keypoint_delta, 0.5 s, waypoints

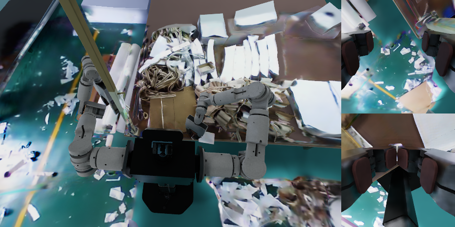R 176 1387 517, -1 100 0, 78 1 -62, 15. L -446 1171 663, 1 100 -10, 71 -8 -70, 102. Camera 1393, 0 88 47, 100 0 0

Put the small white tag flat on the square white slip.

R499500495503500497495500502 L500500500500500500500500500
